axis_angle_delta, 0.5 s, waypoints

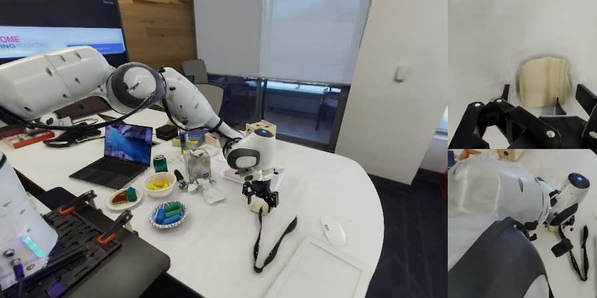R 617 -365 13, 5 1 -100, -5 -100 -1, 88. Camera -49 -614 642, 76 47 -45, 52 -85 -2

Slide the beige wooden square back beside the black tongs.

position: 0.7 -0.4 -0.8; rotation: -0.32 -0.65 0.69 2.2; gripper: 2.5
